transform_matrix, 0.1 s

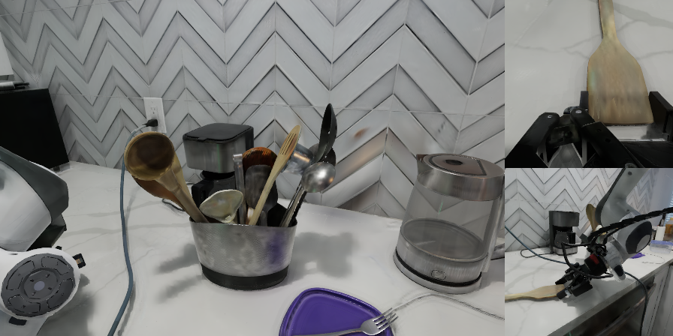R 375 212 13, 19 83 -52, 97 -23 -1, 60. Camera 224 -418 436, 78 50 -38, 54 -84 -2
matrix: 0.125 0.973 0.192 0.375 0.506 -0.229 0.831 0.212 0.853 -0.007 -0.521 0.013; gripper: 0.060

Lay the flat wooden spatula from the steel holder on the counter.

matrix: 0.118 0.973 0.197 0.386 0.509 -0.229 0.830 0.215 0.853 0.002 -0.522 0.014; gripper: 0.020
